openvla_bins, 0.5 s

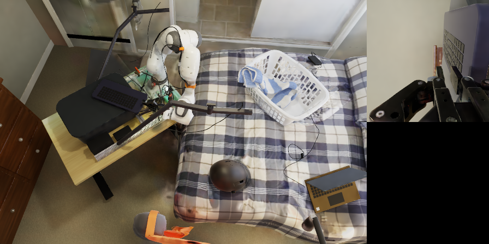R -264 -132 1642, -92 -35 17, -1 46 89, 13. Camera 1642, 0 -47 -88

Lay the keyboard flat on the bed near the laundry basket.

149 114 156 128 116 100 240
